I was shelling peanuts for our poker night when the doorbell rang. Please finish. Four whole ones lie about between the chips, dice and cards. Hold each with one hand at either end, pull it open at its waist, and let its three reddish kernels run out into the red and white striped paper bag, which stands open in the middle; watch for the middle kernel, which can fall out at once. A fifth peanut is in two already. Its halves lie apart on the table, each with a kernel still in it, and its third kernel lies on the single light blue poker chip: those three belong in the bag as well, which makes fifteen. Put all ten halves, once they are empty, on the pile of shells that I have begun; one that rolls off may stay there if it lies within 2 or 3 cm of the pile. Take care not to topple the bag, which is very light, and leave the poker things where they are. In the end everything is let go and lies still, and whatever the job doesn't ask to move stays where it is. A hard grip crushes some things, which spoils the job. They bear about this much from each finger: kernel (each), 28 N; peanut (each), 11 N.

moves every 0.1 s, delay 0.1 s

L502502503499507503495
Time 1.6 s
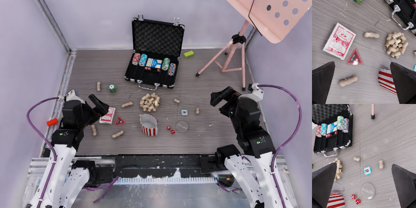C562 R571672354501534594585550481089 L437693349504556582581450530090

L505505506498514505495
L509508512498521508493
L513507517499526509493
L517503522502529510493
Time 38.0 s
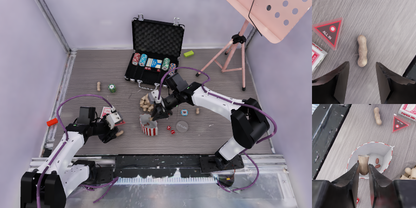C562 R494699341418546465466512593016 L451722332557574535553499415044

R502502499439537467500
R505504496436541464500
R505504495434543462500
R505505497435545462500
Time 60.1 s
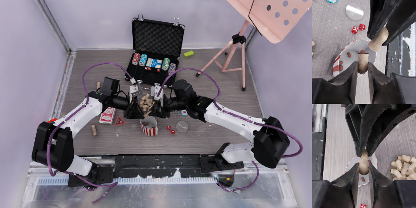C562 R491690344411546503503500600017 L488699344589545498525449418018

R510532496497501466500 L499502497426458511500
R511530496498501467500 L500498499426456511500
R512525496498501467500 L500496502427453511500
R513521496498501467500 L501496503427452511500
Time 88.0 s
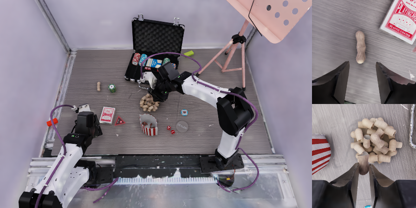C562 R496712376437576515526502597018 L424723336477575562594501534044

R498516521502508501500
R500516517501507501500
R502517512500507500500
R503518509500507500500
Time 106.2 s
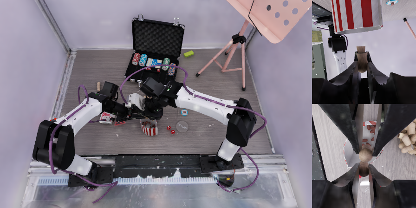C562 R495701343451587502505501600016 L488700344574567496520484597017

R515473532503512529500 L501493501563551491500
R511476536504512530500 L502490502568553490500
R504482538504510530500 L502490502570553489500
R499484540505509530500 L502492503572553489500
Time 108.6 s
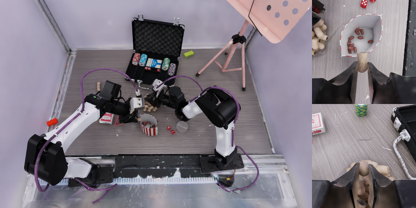C562 R485717381412518544545500589016 L480701340574567506512496401017

R502500499501501504500 L494488500502495508500
R502498498501501504500 L495489500502497505500
R502497498501501504500 L497489501502498503500
R502497498501501503500 L499488502
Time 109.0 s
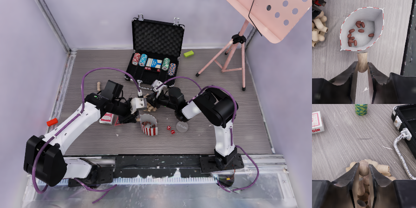C562 R485717382412517544545500589016 L478701340569572508515496401017

R502498498501501503500 L501487502
R502498498500501503500 L502487502
R502498498 L502489502
R501497499 L500492501
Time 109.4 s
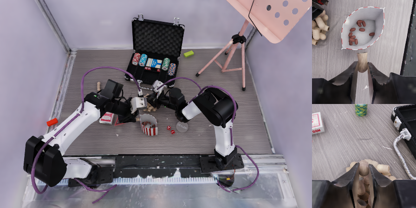C562 R486718381412516545546500589016 L479699340569572510516498401017

R500497500 L500497500
R500498500
hold
hold
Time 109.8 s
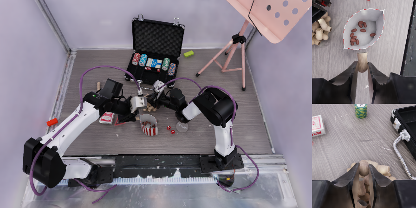C562 R486717381412514545546501589016 L479698340568572510516499401017

hold
hold
R500502500500500499514
R500502500500500499514
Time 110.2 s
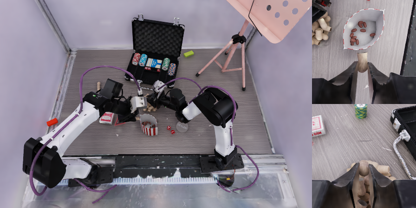C562 R486717381412514545546501589018 L479698340568572510516499401017

R500500500500500499511
R500497500
R500487500 L498496510500497500500
R500477500 L497491519500494500500
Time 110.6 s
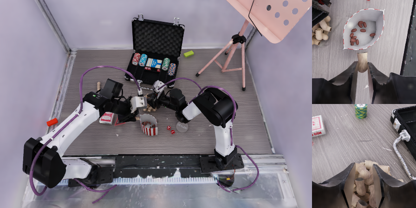C562 R486717381412515545546501589029 L479698340569572510516499401017

R507476498498497496500 L497495533500493500500
R513474497498495493500 L498504543498492501500
R518481497497493490500 L497514545497492502500
R527489495496492488500 L502519546498492501500
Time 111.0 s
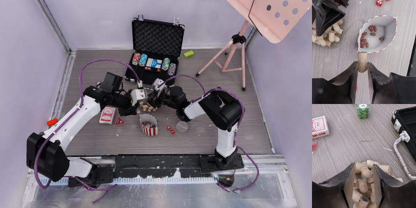C562 R488712379412520543544501590029 L479697350568572514522498402017

R534494494495491486500 L506517547500493500500
R537493491495490486500 L510516551502492499500
R528492490496490489500 L507511542502494499500
R528492488496489489500 L511513540502493500500
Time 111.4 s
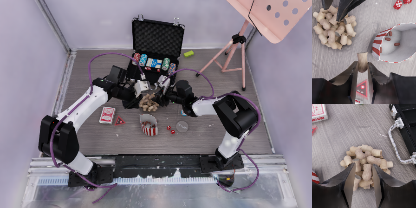C562 R498711379414532538541501591029 L482702361566573516527496404017

R531493487496489489500 L515515538502493500500
R538492486496488488500 L521518544503492500500
R530488489498490491500 L516517535502494500500
R532489487498489491500 L519521525502494500500
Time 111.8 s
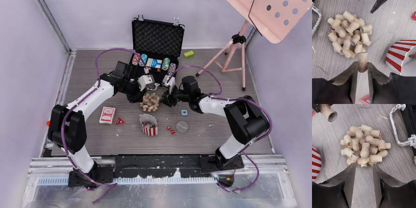C562 R508711377416543532536501593029 L486707371565574520533497406017

R534493483497487489500 L521523519502493499500
R539494482496487488500 L524525518503493499500
R545495483496487488500 L518530513502492500500
R545497480496486488500 L509532509501491500500
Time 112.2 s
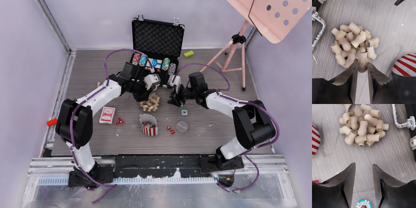C562 R519712375420554525530500595029 L493711375564573524537498407017

R542501477495486488500 L501531505500491501500
R535506476495486489500 L499524505500493501500
R527507478496487490500 L499518505500495500500
R520508482497488492500 L499514504
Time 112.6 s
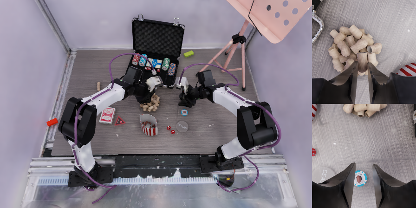C562 R531715371426566516522500598029 L494716375562573528543498410017

R516508486497490493500 L498513502
R514507491497492494500 L498514501
R512507494497493494500 L497514500
R509505496498494494500 L497513500
